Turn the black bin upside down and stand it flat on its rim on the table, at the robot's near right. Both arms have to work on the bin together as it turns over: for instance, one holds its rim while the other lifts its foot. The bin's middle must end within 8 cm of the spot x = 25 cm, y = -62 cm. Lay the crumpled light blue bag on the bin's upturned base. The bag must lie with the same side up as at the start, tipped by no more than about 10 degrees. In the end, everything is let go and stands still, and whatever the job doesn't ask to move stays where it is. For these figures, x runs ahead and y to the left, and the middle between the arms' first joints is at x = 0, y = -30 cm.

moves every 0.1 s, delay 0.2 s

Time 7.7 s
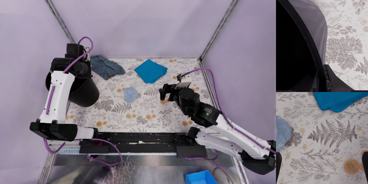C560 R538646341474529592596516522089 L422644361486579559599511509006

L500502502
L501502502
L501501502
L501501502
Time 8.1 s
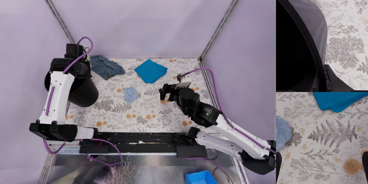C560 R538646341474529592596516522089 L422643360485579559599512509006

L501501502
L501501502
L501501502
L501501502
L508498495500503500496
L515494487500506500496
L524490476500511501496
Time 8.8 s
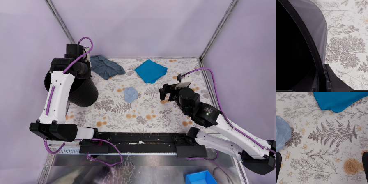C560 R538646341474529592596516522089 L422643360485579559599512508006

L527486466501514501496
L526484459502515501496
L524486456501516501496
L523491455499516501496
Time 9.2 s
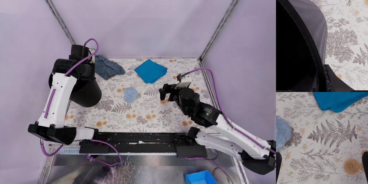C560 R538646341474529592596516522089 L430642356492579561599513496006

L522498459497516501496
R503500500500497500500 L522502458496517502496
R505501500500495500500 L522503458496518502496
R506501499500494499500 L519504462496516501496
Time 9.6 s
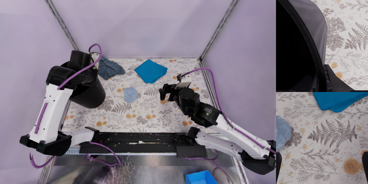C560 R538646341474529592596516522089 L439637344503577563597513479006

R507504496500489498500 L518505461496517502496
R506508493500484497500 L518507460495518502496
R505510493500485496500 L515508466495516502496
R501513489500482495500 L514508465496517502496
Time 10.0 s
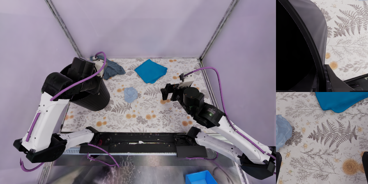C560 R541646341470528591595517526089 L447635334516577561591514460006

R496515486500478494500 L515509463496518502496
R495514488500481495500 L512509469496515502496
R496517487500481495500 L512510468496516502496
R492519484501478495500 L511511468495516503496
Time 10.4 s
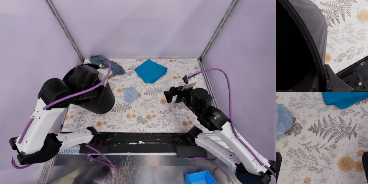C560 R545649339460529587591515538089 L454634323528578556580514441006

R491523481501476495500 L516512463495521504496
R492526481501476494500 L518511461495523503496
R488526479502474495500 L516511464496522503496
R487526478502473496500 L514511466496522503496
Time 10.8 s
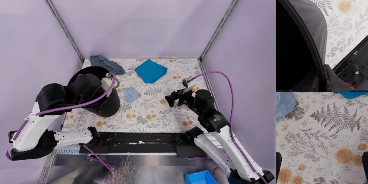C560 R546655336449531580586511551089 L459634314540578548564514424006

R487528478502472497500 L514511468496523503496
R486525478503472498500 L514512469496524503496
R484524477503472499500 L515513470497525504496
R483522476504472500500 L516514471498527504496
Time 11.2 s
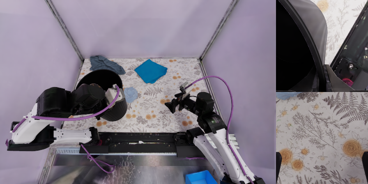C560 R544664332435534568574509567089 L465634304550579536543514411006

R483520477504472502500 L518516474498527505496
R485519478505473503500 L520517476498528504496
R485517479505473505500 L523517478498529504496
R484516480505473505500 L526517478498530503496
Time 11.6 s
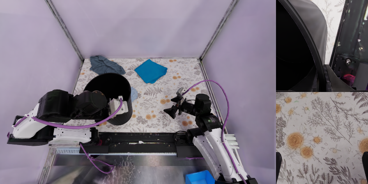C560 R541672327422534552558508581089 L469635296555580522518514403006

R483512481506473507500 L527518480499531503496
R483510482507474508500 L528520481499531502496
R484509484507475509500 L528523484499532502496
R484507485508475510500 L529526486498532501496
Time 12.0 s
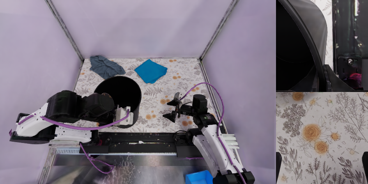C560 R538679322411532534538510592089 L474638292556582508492515401006

R484506487509476510500 L531532492498531501496
R483506488509476511500 L532537498498529500496
R484504490509479510500 L528537503498521499496
R485501491509481510500 L523533505498515498496
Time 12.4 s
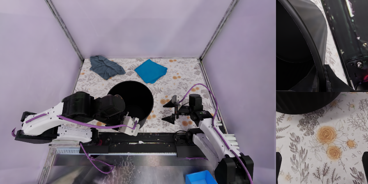C560 R534684319405526516519510598089 L481645289553585493464514408006

R489497492508486508500 L517525502497510496496
R492493493507490507500 L512520500497506496496
R495492493505493506500 L509517498496504496496
R496493494502494505500 L506515496496503497496
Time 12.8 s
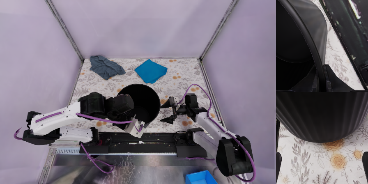C560 R531687318402521504505507600089 L486654292550586487452514414006

R496494493501495505500 L504511496495502497540
R497495493500496504500 L503507496496501497540
R497495494500496503500 L501507495495500498534
R498497495499498502500 L496511493493500502500
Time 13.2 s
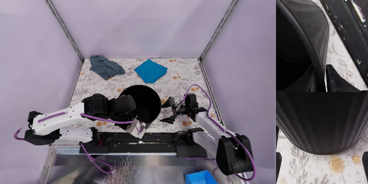C560 R530686318402519502502504600089 L489656292552585486450517415027

R499498497 L493514492493500504500
L492514492493500504500
L492513492493500504500
L493497493494500503540
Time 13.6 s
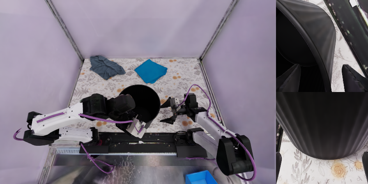C560 R530685317401516499499503600089 L490656293554583487450519416045

L495481495495500501540
L493465496497499501532
L492453498498499500505
L489452498
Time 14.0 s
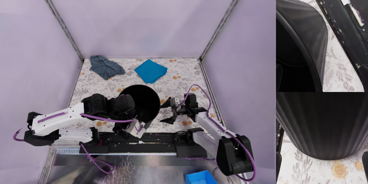C560 R530685317401516499499503600089 L488656292553583483449515415085

L474465498497496499500
L460477498496493497500
L450485498495491495500
L446494497496490493500
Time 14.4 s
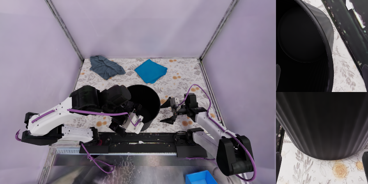C560 R530685317401516499500504600089 L487641293558580485453518414088

L448507497496489493500
L455518497495490495500
L467528501495490495500
L478534504496492494500
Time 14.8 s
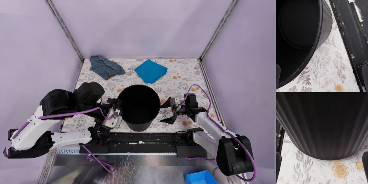C560 R530685317401516499500504600089 L471638294569572493469522408088

L485541506495493494500
L495539511497495492500
L502534515499496489500
L507533517500498488500
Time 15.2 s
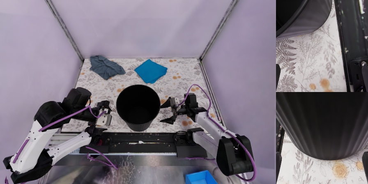C560 R530685317401516499500504600089 L460650297573569503487518403088

L510532520500499486500
L511531523501499485500
L512530524501499484500
L511517516503502487500
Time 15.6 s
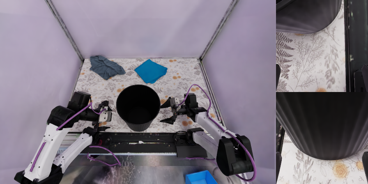C560 R530685317401516499500504600089 L460663303578563508498515401088

L511516517503502485500
L512516518503503484500
L511523519501501483500
L510518515500502486500
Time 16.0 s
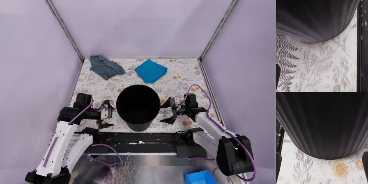C560 R530685317401516499500504600089 L461672309584553511503516401088

L512511512501504485500
L512507510502505484500
L512508507500504485500
L511507505500504486500
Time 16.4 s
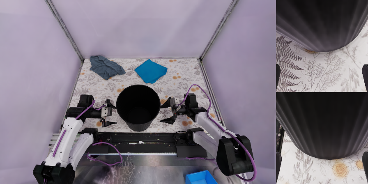C560 R530685317401516499500504600089 L463680313589543512506514401088

L510503504501504488500
L508501503500503489500
L508501502499504489500
L509502499498505489500
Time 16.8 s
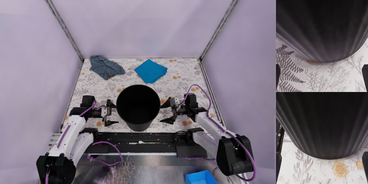C560 R530685317401516499500504600089 L465684316594534510506514401088

L510502498498505488500
L508501497498504490500
L506498497499504492500
L504496497498503495500
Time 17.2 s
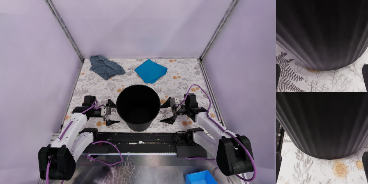C560 R530685317401516499500504600089 L467686316596527507504512401088

L504496496498502496500
L503496496498502497500
L503496496497501497500
L502498496496501497500
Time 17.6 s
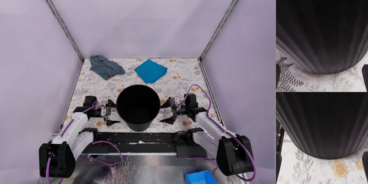C560 R530685317401516499500504600089 L468686317597524506503514401088

L502498496497501498500
L501500497497500499500
L500500497
L500501498
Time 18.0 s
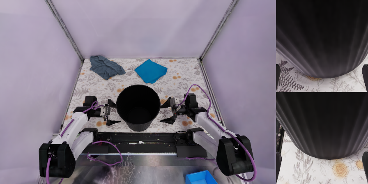C560 R530685317401516499500504600089 L468685316598521505503513401088

L500502498
L500502499
hold
hold
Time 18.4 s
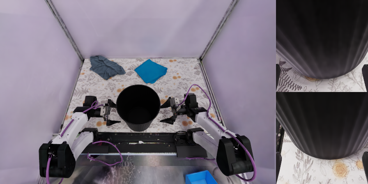C560 R530685317401516499500504600089 L468685316598521505503511401088

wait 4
R494502503500498502500 L500502502
R489504507500497504500 L501504504500498500500
R483505511501496505500 L502505505500497500500
R480502515502496507500 L503505507501496500500
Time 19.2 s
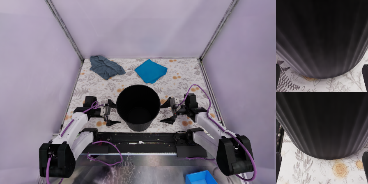C560 R529686317401516499500505600089 L468686316598521505503510401088

R479495515505498506500 L508501509503497500500
R478488514508499505500 L513500510503498501500
R481483511510500504500 L514498509503499501500
R484485509509500504500 L512494511504499500500
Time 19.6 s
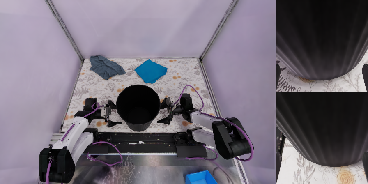C560 R524690317401513493495511599089 L470688315598519506505508400088

R490489507506501503500 L508491512505498500500
R493490504505499503500 L506490509506500499500
R494488502506498503500 L505488507507501499500
R494486501506497503500 L505486506507502498500
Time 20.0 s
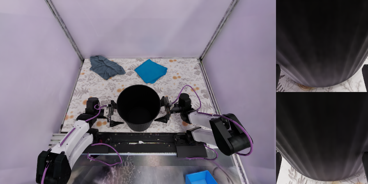C560 R521688319401511495495506600089 L473687315598519506504508400088

R494479500507497503500 L504479506508502498500
R494471500507496503500 L504472506508502498500
R495462500507496503500 L504462506508502498500
R496457502505497502500 L503454506507501499500
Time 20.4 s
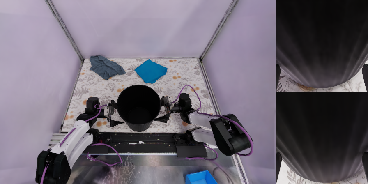C560 R521686319401511495496504600089 L473687316598519506505508400088

R496464504504498502500 L503461505506502499500
R496474504503498502500 L504471503505502499500
R496484503503498502500 L504481503505502499500
R496487504503498502500 L504484503505502499500
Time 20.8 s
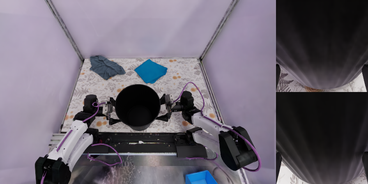C560 R520679319401510495495502600089 L473679317598519507506510401088

R496486505504498502500 L503483504506502499500
R495485505504498502500 L503483504507502499500
R496486505505498502500 L503484504507502498500
R496487504505498502500 L503487504507502498500
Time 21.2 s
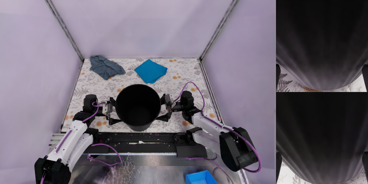C560 R521679319401511495495504600089 L473678316598519507506509401089

R496488504505498502500 L503488504507503498500
R496488504505498502500 L503488504507503498500
R496489504505498502500 L504488503507503498500
R496489504505498502500 L504488503507503498500
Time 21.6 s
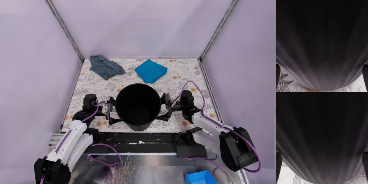C560 R520678319401511494495505600089 L473678316598520507506508401089

R496489503506498502500 L503488503507502498500
R496488503506498502500 L504488503507503498500
R496488503506498502500 L504488503508503498500
R496488503506498502500 L504488503507503498500
R496488503506498502500 L504488503507503498500
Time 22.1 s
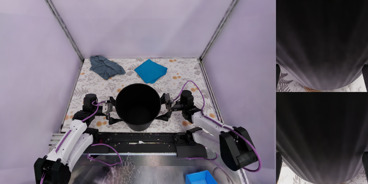C560 R520678319401511494495506600089 L473678317598520507506508400089

R496489503506498502500 L504488503508503498500
R497481502503498504500 L504480502504503497500
R497474502500499505500 L505471502501504496500
R499459502492500507500 L507455502494505495500
R500445503487501509500 L508443502487506495500
R501438504484503511500 L510440502481507494500
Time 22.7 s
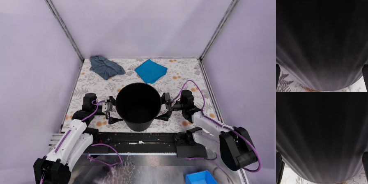C560 R521677319401510495496510599089 L473675317598520507506507400089

R502437504482504512500 L510443500478507495500
R503440505480505512500 L511453499475506495500
R504441506480505513500 L511459498473506496500
R506444507479506513500 L513463499473506497500
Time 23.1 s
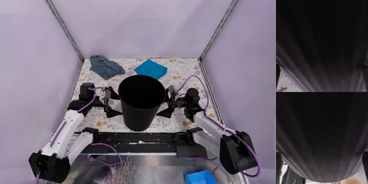C560 R522665320400501497498530595089 L475658320598517502504491400089

R507446509479507513500 L514465501472506497500
R510448509479509513500 L515466502472506497500
R511449510478510514500 L516469503471505497500
R512451512479511514500 L517471505471504498500
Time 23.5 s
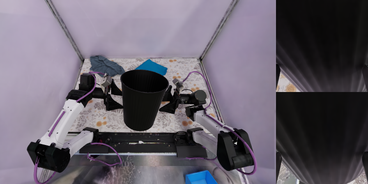C560 R525655321400494502498553585089 L478648324599516498503466406089

R513454514479512515500 L518472508471503498500
R514457517479514515500 L519473511471503498500
R515460519479515515500 L520475513471502499500
R517462521478517515500 L521477515472502499500
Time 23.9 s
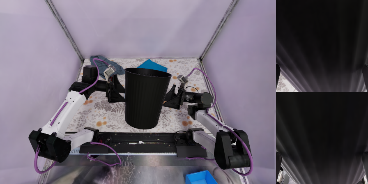C560 R529648322401490510499573568089 L482641328599514493502442419089

R518463523478518515500 L523478516473501499500
R519467525476519515500 L524480517474501500500
R519470526475519515500 L525482518474500500500
R520474527474520514500 L526484519474500501500
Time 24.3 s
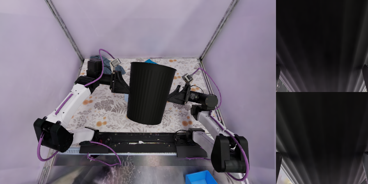C560 R534643324403488521500587550089 L487636333599511489502421439089

R522477529473521514500 L528487518474499502500
R523480530473522513500 L529490518475499503500
R524484531472522513500 L531492519475499504500
R524488531472522512500 L532495518475498504500
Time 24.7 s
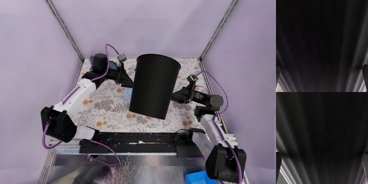C560 R539639326407490534500596528089 L493634339599509487503408462089

R525492531471522511500 L533498518475498505500
R525496530471521510500 L535501516475498505500
R525498528472521509500 L537502516476499506500
R525502526473520507500 L538506515476499507500
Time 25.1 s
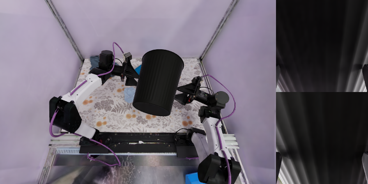C560 R545637330413495548495600502089 L499633345598509485507401487089

R524505523473519506500 L540508513476499508500
R524508519473518505500 L541511510476499509500
R523511516473516504500 L543514508476499510500
R521513512472514504500 L544517505475500511500
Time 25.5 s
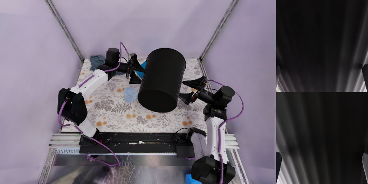C560 R552637335422503562486596477089 L505634352598510483512401510089

R519514508472512504500 L544520503475501511500
R516515504473509505500 L544522500475501512500
R514514500473508505500 L544524498475501513500
R512513497474506506500 L544525496475502514500
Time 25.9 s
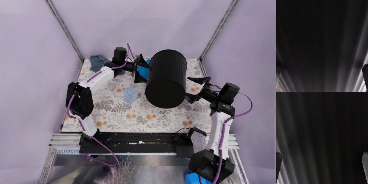C560 R561641341434519573476587456089 L513638357597513481519407531089

R510511495474505507500 L544525494476502514500
R509510492475505508500 L544527491476503514500
R507510491475505509500 L544528489477503515500
R506509489475505511500 L544529486477504515500
